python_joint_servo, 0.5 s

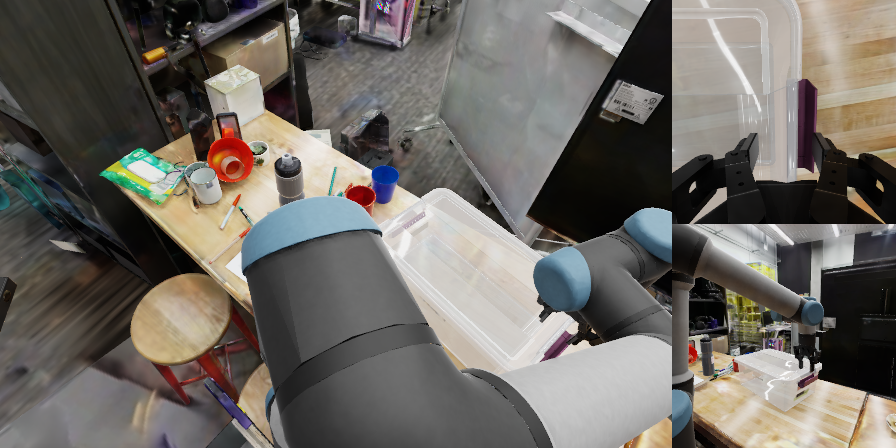R joints -210 -84 109 -115 -90 -18, 500 -136 179, 0 -1 -100, -20 -98 1, 48. Camera -1 -1 848, 49 41 -77, 64 -77 0
arm.servo_j([-3.666, -1.471, 1.899, -2.005, -1.574, -0.319])
arm.gripper.move(0.048)

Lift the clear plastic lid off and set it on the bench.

arm.servo_j([-3.666, -1.463, 1.903, -2.009, -1.571, -0.319])
arm.gripper.move(0.008)
